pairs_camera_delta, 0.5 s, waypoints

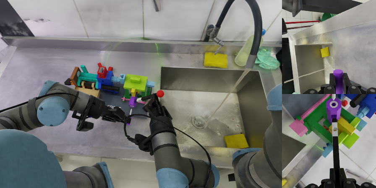R 50 15 668, -12 -69 71, -71 -44 -55, 10. L -58 107 718, 82 41 41, -55 30 78, 15. Camera 1020, -4 -48 -88

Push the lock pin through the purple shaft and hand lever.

R: position x=-10 y=+3 z=+12 rotation rx=+0.0 ry=+0.0 rz=+0.1 grip=-10 | L: position x=+0 y=+0 z=+0 grip=-15
